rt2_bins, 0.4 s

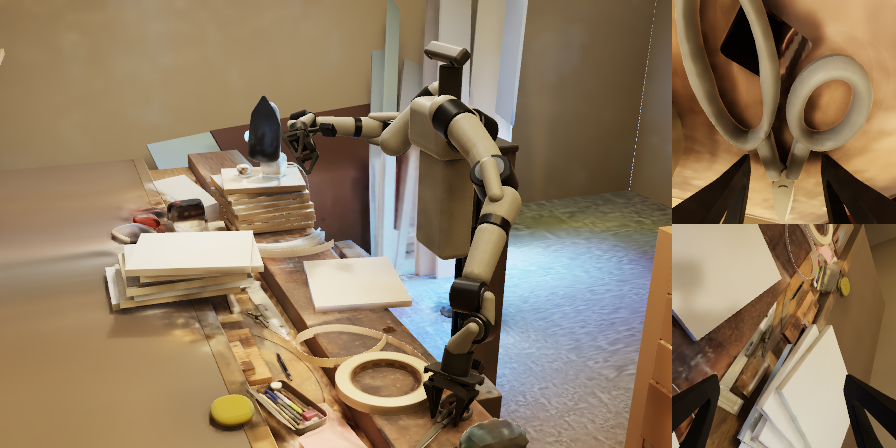R 303 -262 349, 17 80 -57, 51 42 75, 79. L 298 628 75, 25 16 -96, -59 81 -2, 44. Camera 905 1704 913, -32 -88 -34, -94 34 0

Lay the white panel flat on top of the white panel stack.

0 128 128 128 128 128 128 32 123 124 142 127 129 128 128
